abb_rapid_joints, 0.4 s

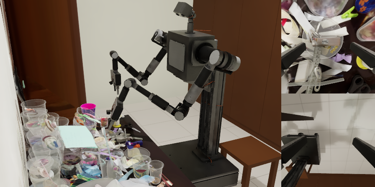R joints 119 -73 -83 -104 15 136 -3, 390 -428 91, -2 0 -100, -2 -100 0, 82. L joints -110 -107 130 -91 11 95 -24, 579 95 68, 39 -11 -91, -27 -96 0, 82. Camera 956 1674 864, -32 -88 -34, -94 34 0
T_ROB_R: MoveAbsJ [119.2,-73.4,-83.0,-104.4,15.5,135.8,-2.6], vmax, fine, tool0;
T_ROB_R: g_MoveTo 81.8;
T_ROB_L: MoveAbsJ [-109.6,-107.1,129.8,-91.4,10.6,95.5,-24.5], vmax, fine, tool0;
T_ROB_L: g_MoveTo 82.0;

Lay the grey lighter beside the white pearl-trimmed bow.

T_ROB_R: MoveAbsJ [118.9,-73.3,-82.8,-104.4,15.6,135.8,-2.7], vmax, fine, tool0;
T_ROB_L: MoveAbsJ [-110.5,-104.8,132.0,-90.9,8.1,94.5,-27.1], vmax, fine, tool0;
T_ROB_L: g_MoveTo 81.2;
